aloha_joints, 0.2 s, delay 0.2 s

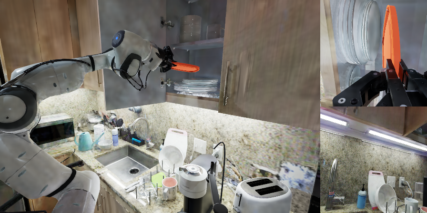R joints -63 -41 32 -115 41 155 69, 535 -171 830, 88 -41 -23, 21 -9 97, 12. Camera -329 -386 800, 92 31 -22, 32 -95 0
[-1.094, -0.714, 0.559, -2.011, 0.709, 2.712, 1.203, 0.14]

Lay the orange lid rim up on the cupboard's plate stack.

[-1.120, -0.637, 0.609, -1.969, 0.695, 2.766, 1.202, 0.00]
